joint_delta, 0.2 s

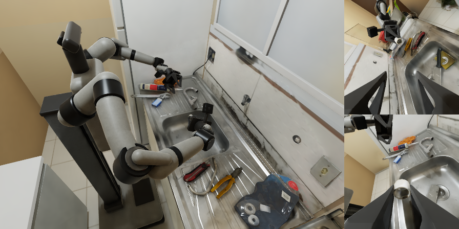R joints -35 70 -45 -109 61 15 -60, 406 -110 226, -2 94 -35, 88 -14 -44, 28. L joints -25 66 -36 -104 2 -57 -34, 399 102 260, 7 -96 -28, -56 19 -81, 54. Camera 127 -670 854, 22 68 -70, 95 -30 0

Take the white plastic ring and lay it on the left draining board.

R528438499492560475526472 L530395524571489432505501
